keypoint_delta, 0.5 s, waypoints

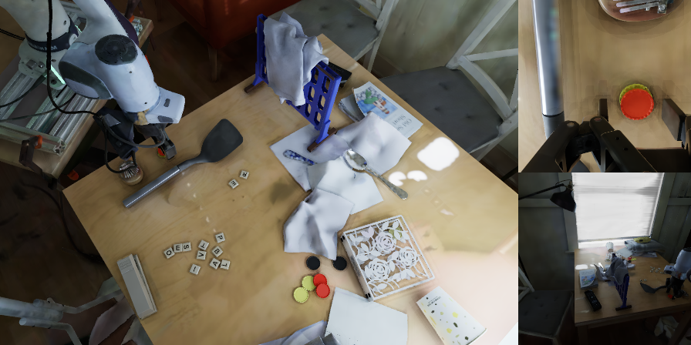R -247 800 473, 1 100 0, -62 1 79, 56. Camera 820, 0 89 45, 100 0 0

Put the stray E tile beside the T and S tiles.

R579441461491500510504499487
